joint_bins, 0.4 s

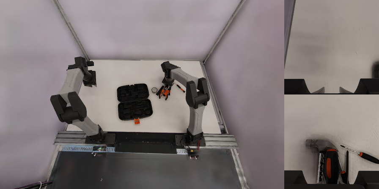R joints 20 122 93 -43 21 46, 435 -183 29, 40 -24 -89, -50 -87 1, 32. L joints 13 97 82 -53 2 5, 348 385 129, 39 6 -92, 14 -99 0, 30. Camera -123 14 843, 49 1 -87, 2 -100 0

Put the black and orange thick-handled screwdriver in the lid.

129 127 129 114 129 129 0 128 128 128 128 128 128 104
